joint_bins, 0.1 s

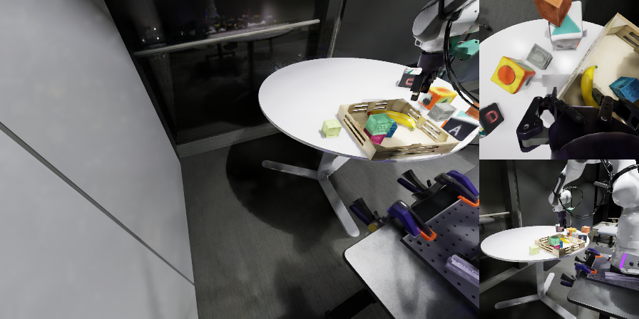R joints -24 36 -12 -103 -1 131 -44, 489 -380 104, -19 -4 -98, -17 98 -1, 82. Camera 139 544 543, 65 -24 -72, -43 -90 -8

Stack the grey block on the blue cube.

122 128 126 128 136 131 133 254
